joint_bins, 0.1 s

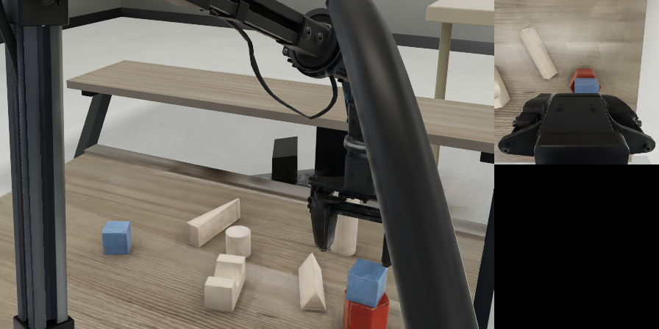R joints -17 6 18 1 66 -19, 292 -93 94, -1 0 -100, 1 -100 0, 51. Camera -190 -231 378, 82 43 -39, 46 -89 0

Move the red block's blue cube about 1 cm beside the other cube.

127 129 129 128 126 127 254
